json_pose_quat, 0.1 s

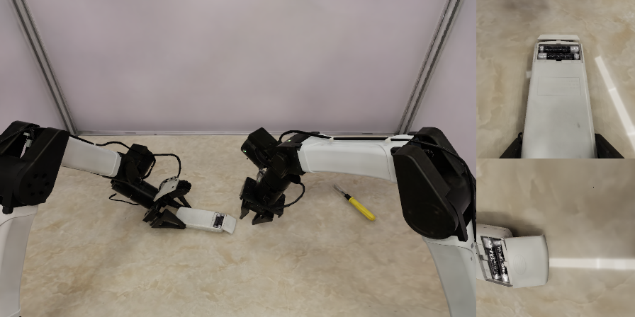R 325 -27 61, 6 39 -92, -20 -90 -39, 28. L 367 141 13, -13 -80 -59, -99 15 1, 54. Camera -174 -3 670, 76 0 -65, 0 -100 0
{"right": {"position": [0.325, -0.027, 0.061], "rotation": [0.202, -0.974, 0.106, -0.009], "gripper": 0.028}, "left": {"position": [0.367, 0.141, 0.013], "rotation": [0.346, 0.583, -0.675, 0.292], "gripper": 0.054}}

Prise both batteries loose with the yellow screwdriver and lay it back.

{"right": {"position": [0.326, -0.033, 0.069], "rotation": [0.202, -0.974, 0.100, -0.018]}, "left": {"rotation": [0.345, 0.582, -0.676, 0.292], "gripper": 0.014}}
